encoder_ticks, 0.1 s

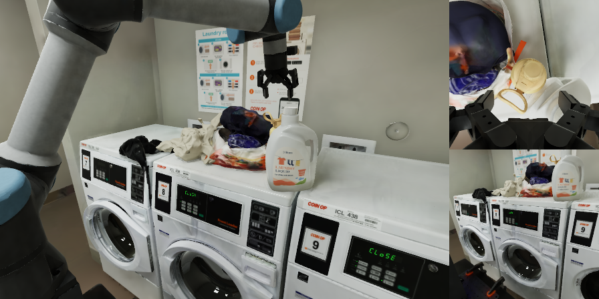R joints -208 -61 62 -107 -84 -22, 746 -219 330, 29 -3 -96, -9 -100 1, 85. Camera -34 -497 402, 79 52 -33, 55 -84 0
-323,1351,2754,833,1096,1794,85

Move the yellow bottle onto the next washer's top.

-323,1388,2772,778,1097,1793,85
